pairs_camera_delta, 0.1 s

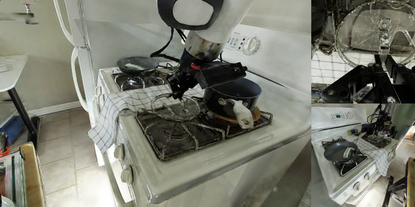R 71 -30 530, -23 60 76, -86 24 -44, 16. Camera 348, 4 -85 -53

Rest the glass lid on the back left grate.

position x=+0 y=-5 z=-9 rotation rx=-0.3 ry=+0.1 rz=+0.1 grip=-15
